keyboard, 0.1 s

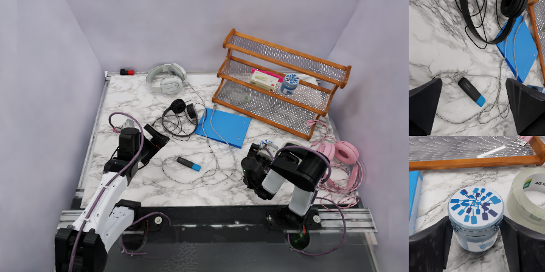R 266 907 449, 49 9 87, 87 1 -49, 61. L -176 834 434, 22 60 77, 68 -66 32, 89. Camera 956, 0 87 49, 100 -1 0

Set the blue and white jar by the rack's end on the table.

R> z29
